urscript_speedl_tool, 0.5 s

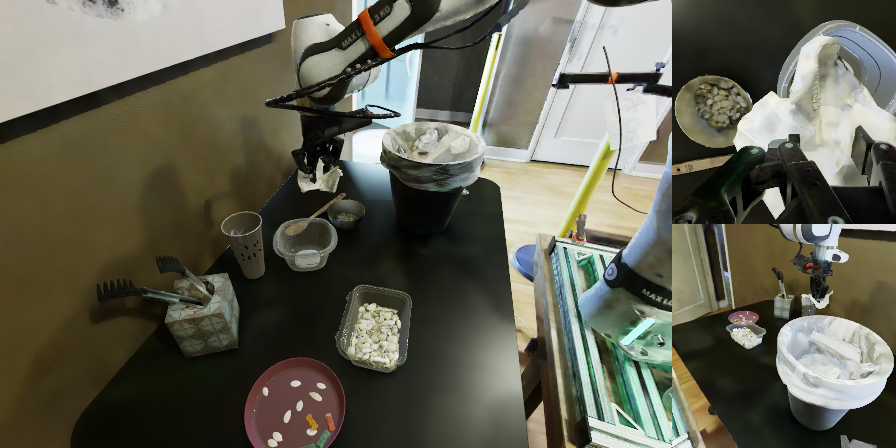R -53 409 715, -2 100 -1, -77 -2 -63, 40. Camera 655, -2 61 79, 100 3 0

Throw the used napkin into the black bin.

speedl(in_tool([0.028, -0.115, -0.088, 0.01, 0.00, 0.01]), a=5)
rq_move(253)
